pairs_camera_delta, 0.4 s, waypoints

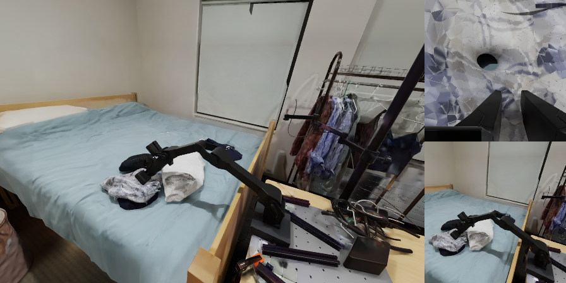R -376 200 822, -75 61 26, 14 -24 96, 10. Camera 599, 9 -91 -41

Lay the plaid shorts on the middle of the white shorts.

position x=+13 y=-32 z=-22 rotation rx=-0.6 ry=+0.3 rz=-1.4 grip=-10
